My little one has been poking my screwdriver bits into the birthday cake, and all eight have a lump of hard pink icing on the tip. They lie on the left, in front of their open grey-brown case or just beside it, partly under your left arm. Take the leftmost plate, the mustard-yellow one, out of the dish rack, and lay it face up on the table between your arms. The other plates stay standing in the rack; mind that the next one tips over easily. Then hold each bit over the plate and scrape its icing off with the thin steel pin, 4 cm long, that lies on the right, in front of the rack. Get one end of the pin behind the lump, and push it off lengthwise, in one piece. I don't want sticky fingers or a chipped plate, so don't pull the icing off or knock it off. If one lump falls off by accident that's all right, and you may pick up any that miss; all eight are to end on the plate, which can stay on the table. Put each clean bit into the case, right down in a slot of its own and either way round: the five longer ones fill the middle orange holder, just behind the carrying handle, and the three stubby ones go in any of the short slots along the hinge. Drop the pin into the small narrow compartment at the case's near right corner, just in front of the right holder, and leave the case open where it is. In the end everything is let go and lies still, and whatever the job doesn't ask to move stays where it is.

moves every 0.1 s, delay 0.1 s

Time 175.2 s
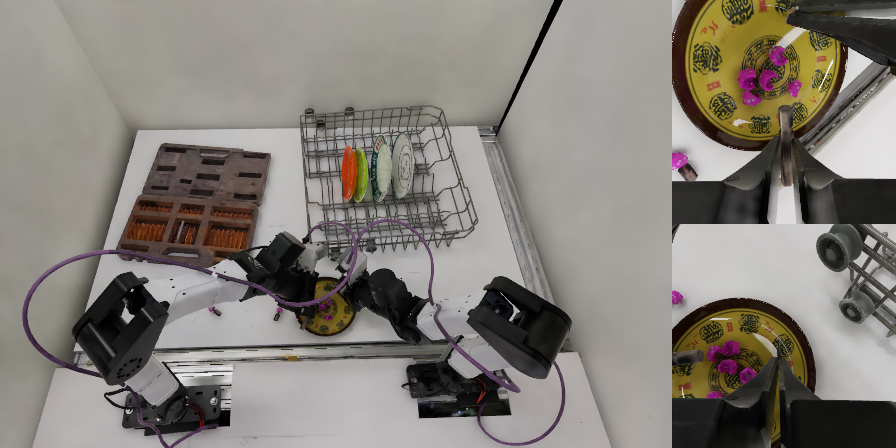C557 R508727357429538559564500577002 L494732333551585512579459454011

R501502499
R501502499
R501502499
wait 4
R502503494499498499499 L491495499500498503490
R503506488498497498499 L483490498500497507490
R506505481498495497499 L470478498502495509490
R508503476498494498499 L461466500504494511490
R509501472499494498499 L448467518506492512490
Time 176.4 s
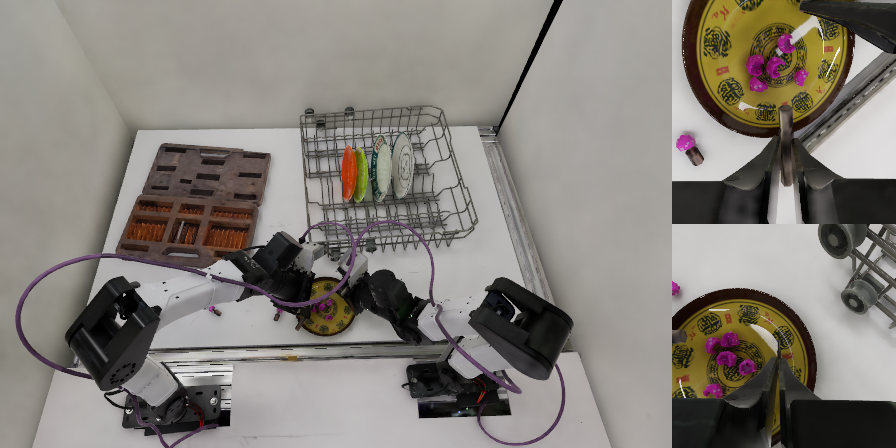C557 R510728354429541558563500578002 L488727333546588515582464456011

R509501471499494498499 L437476533507491513490
R509503471498494498499 L426492547506489515490
R510504473498494498499 L419503550505489517490
R509504476498495498499 L419503553506489517490
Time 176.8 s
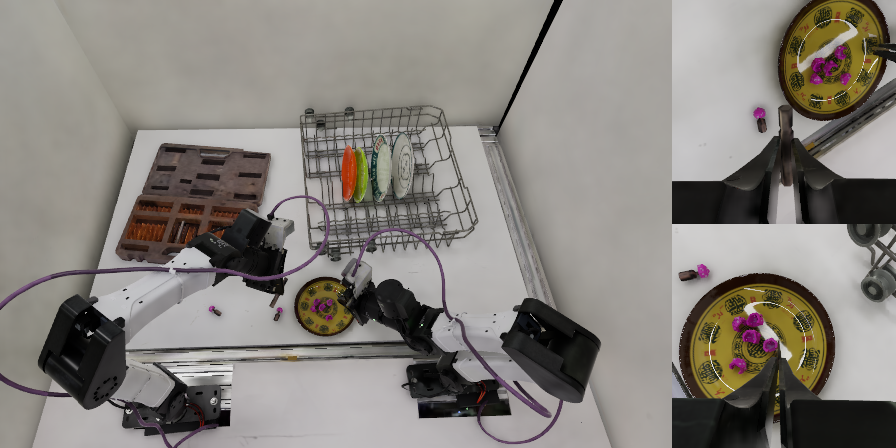C557 R511726348425540554558500581002 L473720345537589528590474464011

R507505478499495498499 L422503556506489516490
R504503484499496499499 L423503559507489516490
R502501489500497500499 L423502560507489516490
R502502494 L423501560507489515490
